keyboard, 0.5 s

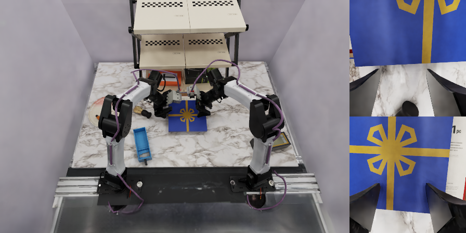R 120 858 549, -67 74 -3, -7 -3 100, 69. L -52 884 556, 56 83 1, 1 0 -100, 70. Camera 929, 0 86 51, 100 0 0

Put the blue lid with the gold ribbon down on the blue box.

R> a3 r2 w3 j1 L> w3 x1
